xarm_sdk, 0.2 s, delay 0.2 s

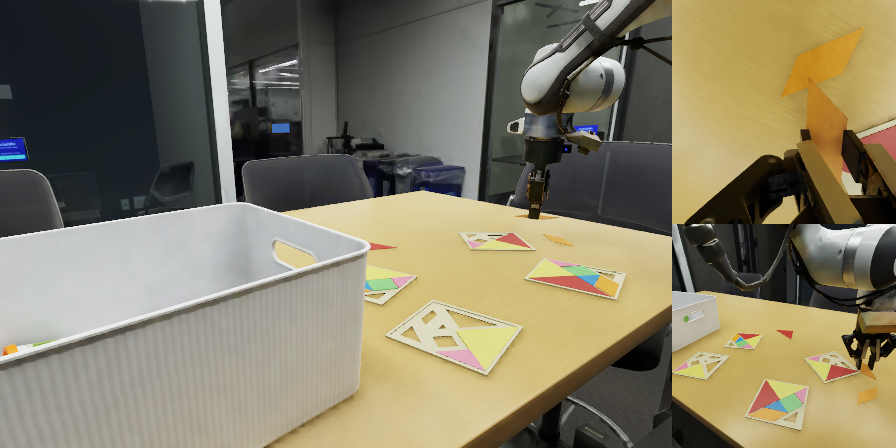R 592 -268 61, 4 -3 -100, -53 85 -4, 28. Camera 26 535 273, 86 -45 -26, -47 -88 -2
arm.set_servo_cartesian([591.6, -268.4, 61.3, -177.7, 1.0, -148.0])
arm.set_gripper_position(276)

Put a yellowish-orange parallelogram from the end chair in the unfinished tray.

arm.set_servo_cartesian([631.9, -218.9, 45.5, -175.6, 0.2, -126.9])
arm.set_gripper_position(0)
